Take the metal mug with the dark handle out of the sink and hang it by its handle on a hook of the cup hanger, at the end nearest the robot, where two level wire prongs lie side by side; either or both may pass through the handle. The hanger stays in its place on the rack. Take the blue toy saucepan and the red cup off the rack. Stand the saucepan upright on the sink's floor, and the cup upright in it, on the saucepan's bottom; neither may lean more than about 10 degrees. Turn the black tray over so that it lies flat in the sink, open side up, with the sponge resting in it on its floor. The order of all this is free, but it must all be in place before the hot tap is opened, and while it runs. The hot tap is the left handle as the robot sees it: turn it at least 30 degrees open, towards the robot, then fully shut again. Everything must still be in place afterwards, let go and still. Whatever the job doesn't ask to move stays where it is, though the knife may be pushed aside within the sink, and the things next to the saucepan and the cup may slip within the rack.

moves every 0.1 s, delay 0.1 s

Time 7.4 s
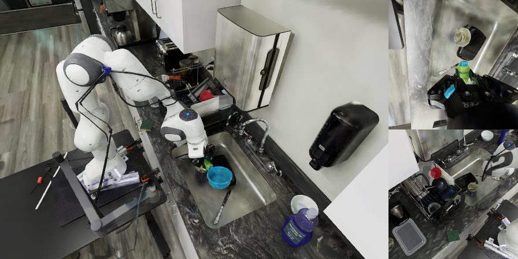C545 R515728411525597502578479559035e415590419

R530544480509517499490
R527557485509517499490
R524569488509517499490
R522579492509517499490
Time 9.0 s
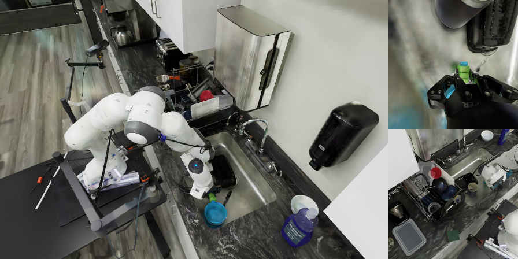C545 R524784399526596509595473517039e456629396

R508497504501499499514
R507497504
R504498504
R502500504
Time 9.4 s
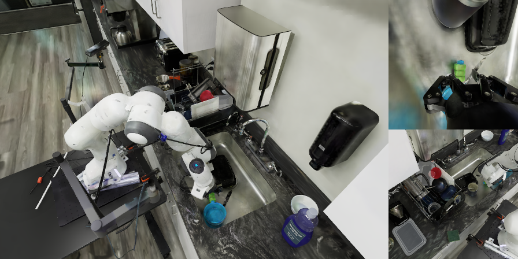C545 R525783399527596509594472518057e456629396

R500500503
hold
hold
hold
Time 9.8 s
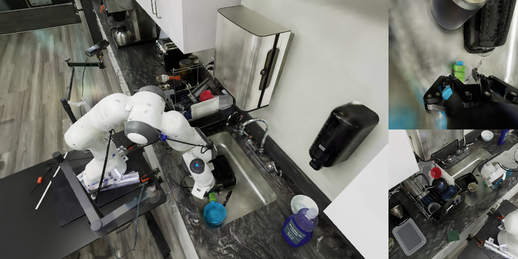C545 R526783400527596510594472518057e456629396

hold
hold
R499500498
R499500498
R499500498
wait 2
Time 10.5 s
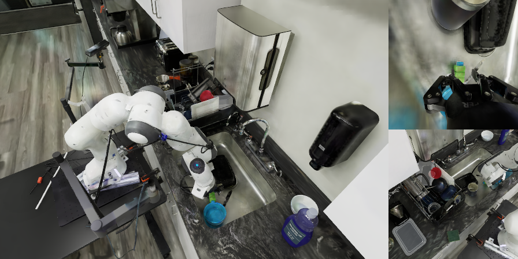C545 R526783400527596510594472518057e457629396

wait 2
R497505500
R494511499
R494511499
R496510498
R499506498500501499460
